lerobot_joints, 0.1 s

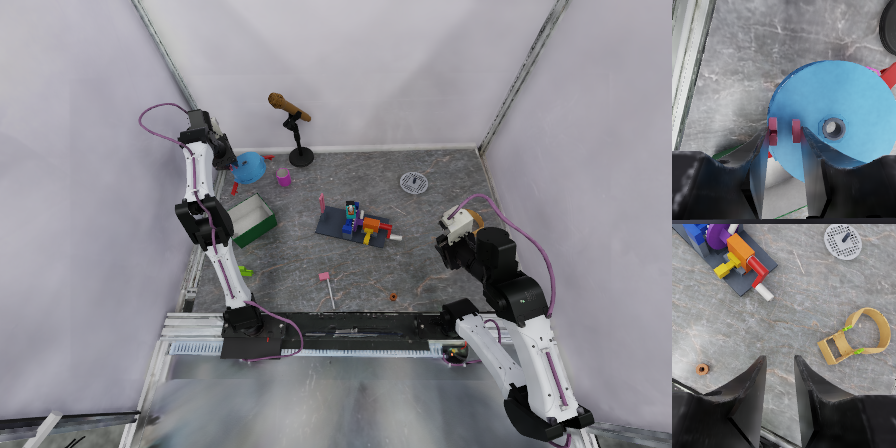R joints 17 29 55 -56 -6 -14, 167 -241 268, 79 35 -50, 49 -86 17, 25. L joints 15 128 133 -61 5 -10, 519 418 197, 56 6 -83, 34 -93 16, 25. Camera -173 0 971, 50 5 -87, 1 -100 -5
{"right_j1.pos": 17.1, "right_j2.pos": 28.9, "right_j3.pos": 54.7, "right_j4.pos": -56.0, "right_j5.pos": -5.5, "right_j6.pos": -14.0, "right_grip.pos": 29, "left_j1.pos": 14.6, "left_j2.pos": 128.2, "left_j3.pos": 132.7, "left_j4.pos": -60.6, "left_j5.pos": 4.7, "left_j6.pos": -9.9, "left_grip.pos": 30}

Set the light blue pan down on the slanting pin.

{"right_j1.pos": 19.7, "right_j2.pos": 25.4, "right_j3.pos": 50.6, "right_j4.pos": -51.2, "right_j5.pos": -7.2, "right_j6.pos": -19.5, "right_grip.pos": 29, "left_j1.pos": 12.9, "left_j2.pos": 123.2, "left_j3.pos": 130.7, "left_j4.pos": -66.7, "left_j5.pos": 10.2, "left_j6.pos": -13.6, "left_grip.pos": 0}
